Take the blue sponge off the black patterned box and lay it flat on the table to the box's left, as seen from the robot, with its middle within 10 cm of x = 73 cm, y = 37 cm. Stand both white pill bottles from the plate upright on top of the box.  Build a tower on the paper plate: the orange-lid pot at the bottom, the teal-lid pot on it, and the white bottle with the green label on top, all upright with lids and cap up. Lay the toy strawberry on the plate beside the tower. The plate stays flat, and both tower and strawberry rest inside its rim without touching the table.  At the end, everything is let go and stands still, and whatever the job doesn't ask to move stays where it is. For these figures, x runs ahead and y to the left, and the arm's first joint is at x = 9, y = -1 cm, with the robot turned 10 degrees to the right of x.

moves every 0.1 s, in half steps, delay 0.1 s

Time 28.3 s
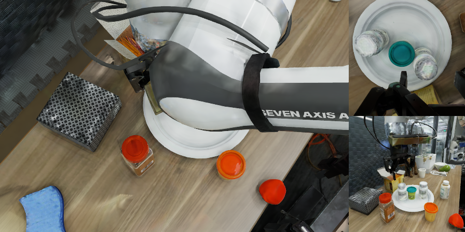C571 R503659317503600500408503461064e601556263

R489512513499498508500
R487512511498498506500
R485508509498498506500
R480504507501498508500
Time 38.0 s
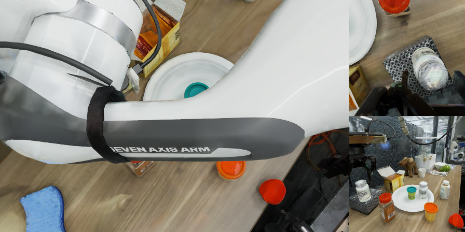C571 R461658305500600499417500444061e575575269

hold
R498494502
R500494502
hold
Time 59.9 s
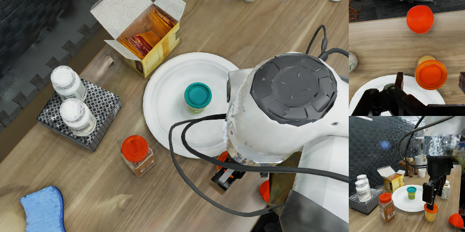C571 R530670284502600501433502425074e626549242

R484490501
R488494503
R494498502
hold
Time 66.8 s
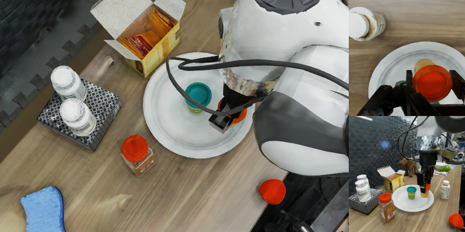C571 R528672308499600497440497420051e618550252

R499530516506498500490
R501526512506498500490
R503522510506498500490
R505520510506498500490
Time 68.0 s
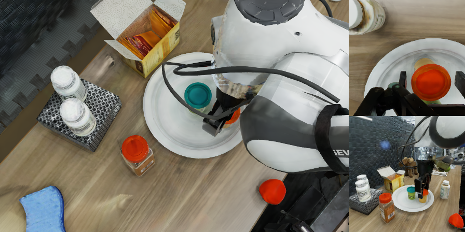C571 R527679309500600497440498420069e612551256

R508504505506498500500
R508504503
R508502501
R506500498
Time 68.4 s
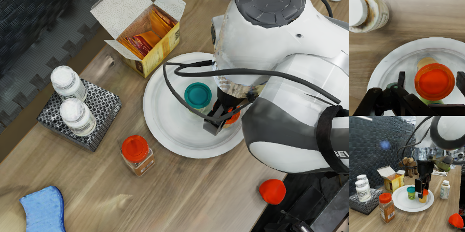C571 R528680311500600499441499419069e613551256

R504498496
R502496496
R500494496
R502494498
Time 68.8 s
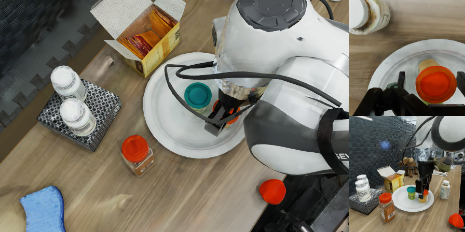C571 R528680310500600500441500419069e613551256

R502494498
R502496500
hold
hold
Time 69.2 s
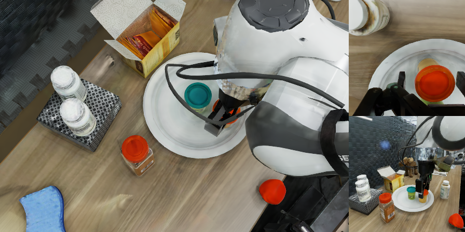C571 R528679310499600500441500419069e614551255

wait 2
R500482500
R500462500
R490428505500498498505
R479400510500496498505
R457412519498492498500
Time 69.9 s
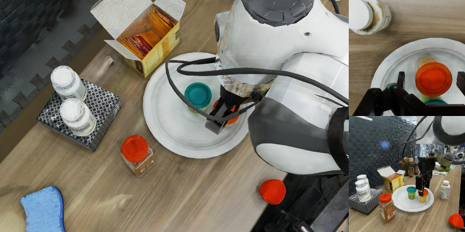C571 R528673311500600501441500419074e615551254

R444438526498490498500
R442470528498488498500
R444492528496486498500
R455506521496488496500
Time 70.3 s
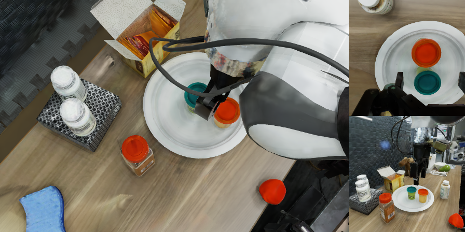C571 R522663314498600502442501418074e616551253

R461518519496488496500
R467524514496490496500
R469526512496490496500
R469526512496490496500
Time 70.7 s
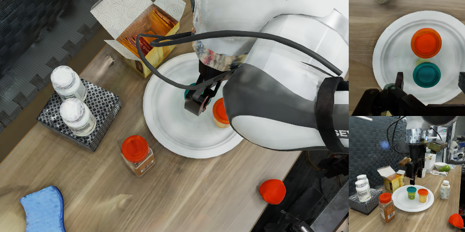C571 R519665315499600502444501417074e612551256

R469524514496490498500
R469524514496490498500
R469524514496490500500
R471520512498490500500
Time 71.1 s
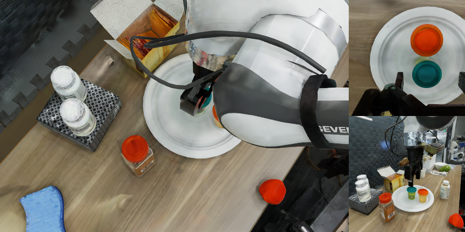C571 R517667316500600501445501417074e610552258

R475516512498490500500
R477512510498492500500
R479510510498492500500
R478510508498492500500
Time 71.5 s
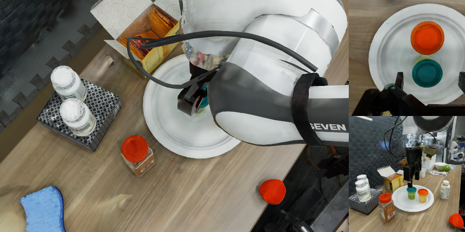C571 R516668317500600501445501416074e609553259

R480510507498492500500
R482510505498494500500
R486508503
R492504501
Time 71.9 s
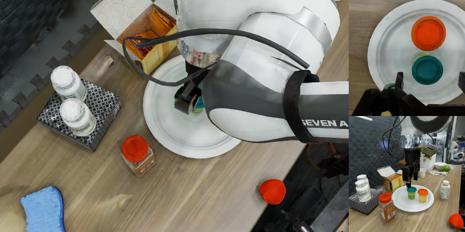C571 R514669318501600500448501415074e607553260

R496500498
hold
R502496498
R504496498
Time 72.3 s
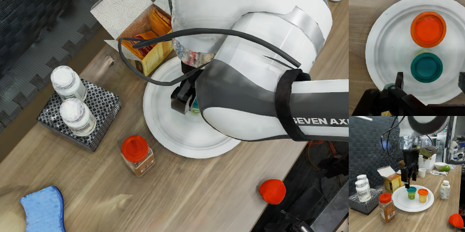C571 R513669318501600500448500414074e606554261

R504498498
R504498498
R504498496
R504498496
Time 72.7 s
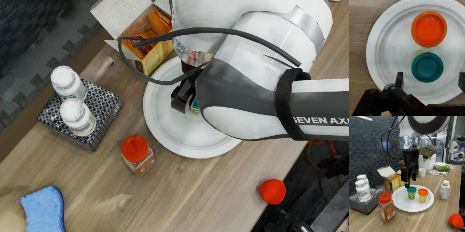C571 R513669318500600500448500415074e606554261

R504498496
R504498496
R504498498
R504498498
R504498498
R504498498
R504498498
R504500498
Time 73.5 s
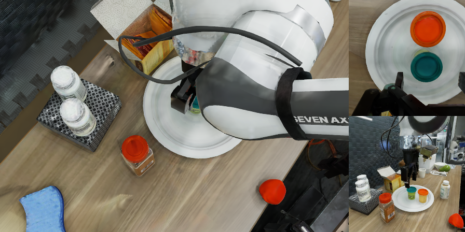C571 R513669318500600500448500415074e606554260

R504500498
hold
hold
hold
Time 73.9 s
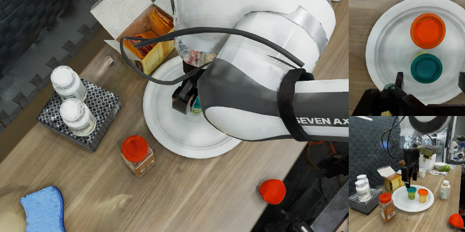C571 R514669317500600500448500415074e607554260

R500516500
R502532502
R502550502
R496564504
R492564507
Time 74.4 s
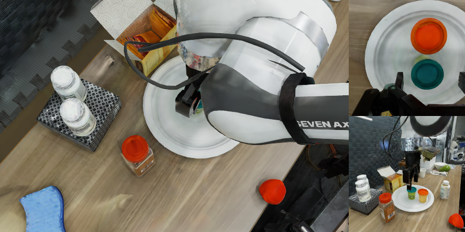C571 R516673317501600499448500415074e606554261

R489558509
R487542511502500502460
R487526511502500502460
R487516511502500502460
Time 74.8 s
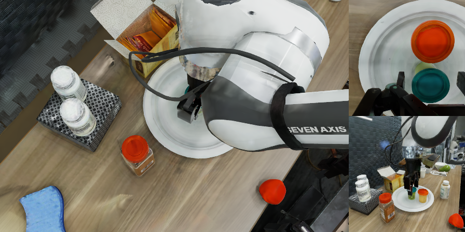C571 R516679316501600499448500415060e604555262

R487512511502500502460
R487510509502500502460
R489510509502500502460
R489512509502500502460
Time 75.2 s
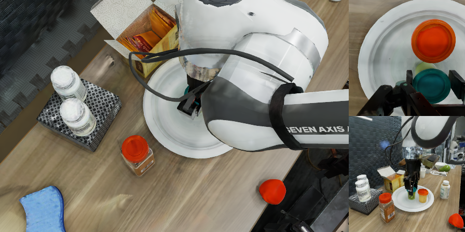C571 R515679317500600499448500415050e604555262

R491510509
R492510507
R494510506
R494510506
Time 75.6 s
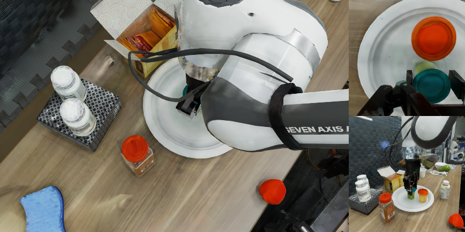C571 R515679317500600500448499415050e604555262

R494492506
R494472504
R494436504
R496402504
R502380500
R508370495
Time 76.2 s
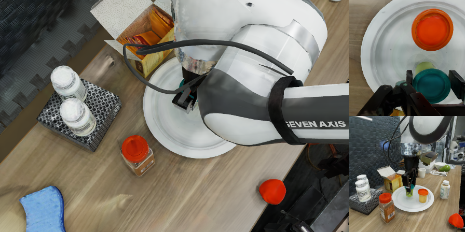C571 R513671319499600501448500415050e605554261

R511400491
R513436489
R513468487
R513484487
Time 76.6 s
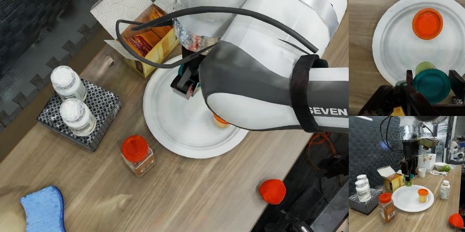C571 R513661319498600502447501415050e609553259

R511486487
R511486487
R507486489
R505486492
